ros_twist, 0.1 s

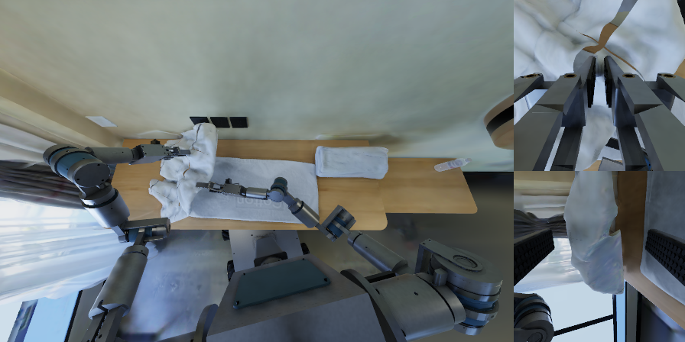R 430 241 174, 35 89 -31, -12 -28 -95, 93. L 579 271 262, 34 -38 -86, 1 -92 40, 9. Camera 246 20 874, 28 -6 -96, -21 -98 0

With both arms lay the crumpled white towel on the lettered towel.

right_twist: {linear: {x: 0.018, y: 0.010, z: -0.017}, angular: {x: 0.00, y: 0.00, z: 0.00}}
right_gripper: {position: 0.093}
left_twist: {linear: {x: 0.000, y: 0.000, z: 0.000}, angular: {x: 0.00, y: 0.00, z: 0.00}}
left_gripper: {position: 0.000}
